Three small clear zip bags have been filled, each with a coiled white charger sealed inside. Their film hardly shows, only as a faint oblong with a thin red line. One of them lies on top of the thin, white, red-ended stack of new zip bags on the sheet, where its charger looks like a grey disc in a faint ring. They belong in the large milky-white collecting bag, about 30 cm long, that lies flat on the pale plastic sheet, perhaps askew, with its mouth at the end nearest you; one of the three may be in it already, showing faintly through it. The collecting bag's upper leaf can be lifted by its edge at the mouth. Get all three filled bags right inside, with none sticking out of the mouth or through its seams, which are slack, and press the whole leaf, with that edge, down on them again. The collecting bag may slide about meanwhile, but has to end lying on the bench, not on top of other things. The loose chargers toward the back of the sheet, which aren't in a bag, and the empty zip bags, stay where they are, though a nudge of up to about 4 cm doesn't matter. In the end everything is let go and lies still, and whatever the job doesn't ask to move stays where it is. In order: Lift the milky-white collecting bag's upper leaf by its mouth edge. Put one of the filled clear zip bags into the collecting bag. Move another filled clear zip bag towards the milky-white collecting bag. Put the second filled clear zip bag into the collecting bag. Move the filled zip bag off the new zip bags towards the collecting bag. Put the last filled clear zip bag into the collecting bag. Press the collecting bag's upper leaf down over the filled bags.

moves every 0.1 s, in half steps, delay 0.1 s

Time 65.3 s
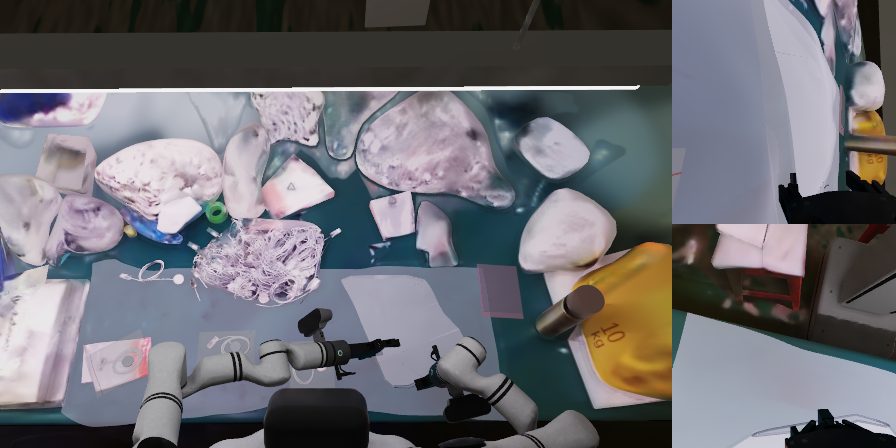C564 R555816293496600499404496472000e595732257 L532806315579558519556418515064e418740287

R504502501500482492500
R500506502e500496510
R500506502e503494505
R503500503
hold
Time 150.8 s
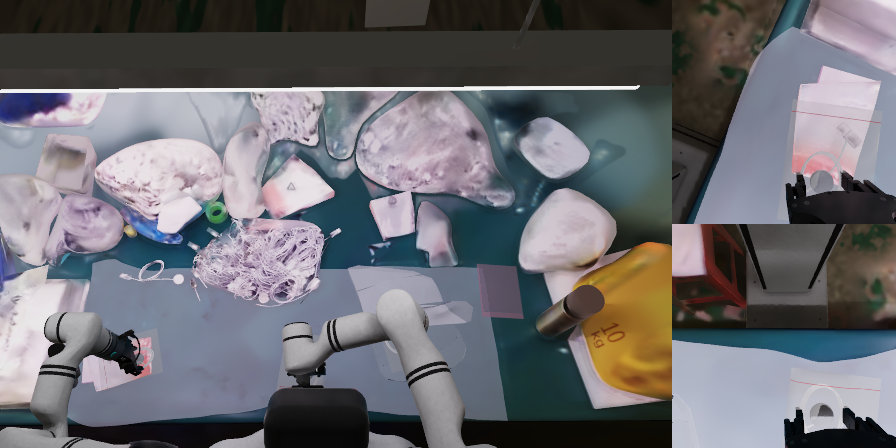C564 R481808299499600500400499496051e530705306 L376805308500600501458499591049e374721255

R558496494502490500500e557510508 L559498498500534500500
R556496492502490500500e559514506 L561498499500536500500
R559498490500492498500 L559498498500536500500
R561498489500492498500 L559500500500536500500e513520512
R560498491500490500500 L557500498500534500500e515522515
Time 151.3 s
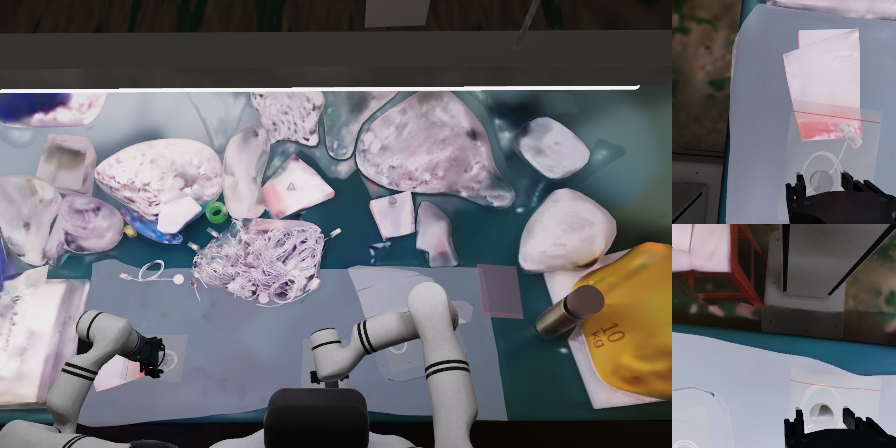C564 R496807295499600500401499487051e543705308 L391804307500600500489500599049e375723257

R558496492500490500500e562512495 L563498499500534498500
R558496492502490500500e564518493 L561498497500534498500
R561498489502492500500 L559498500500534500500
R562500493500492500500 L559498500500536500500
R559500498500492498500 L562498501502536500500
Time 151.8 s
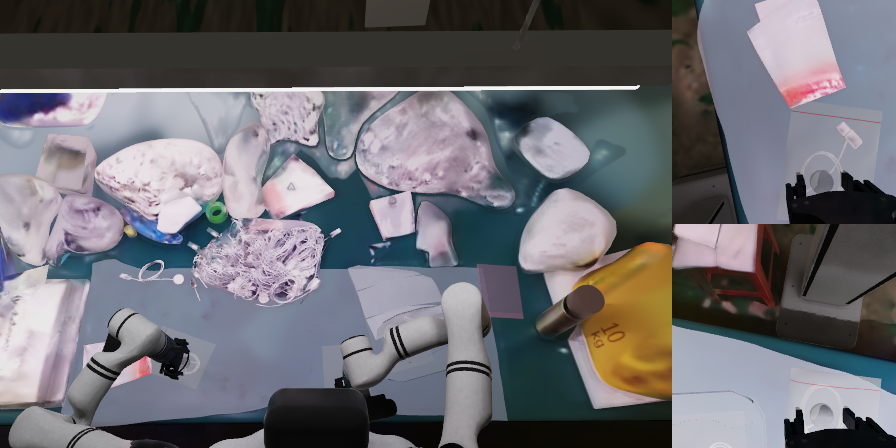C564 R510807292499600500403499477051e558706307 L406804306500600500519500598049e378726262

R558500504500492498500e565508480 L561498499500534500500
R559500508500492500500e570512475 L561498497500536500500
R563502509502496500500 L562500501502536500500
R562500511502496500500 L561504499500534500500
R560500514500496500500 L561504499500536498500
